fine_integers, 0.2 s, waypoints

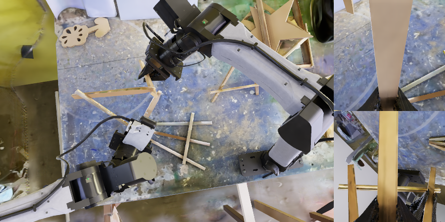R 271 41 219, -19 71 -68, -57 -64 -52, 14. L 157 71 153, 72 -35 -60, -55 -82 -17, 13. Camera 52 16 820, 20 -3 -98, -15 -99 0
27122,4130,21861,-22906,6278,5201,1417,15664,7146,15269,25650,-8964,13511,1283

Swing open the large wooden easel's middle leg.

27609,3615,21676,-23106,6288,4767,0,15963,7549,15083,25890,-8993,13749,0
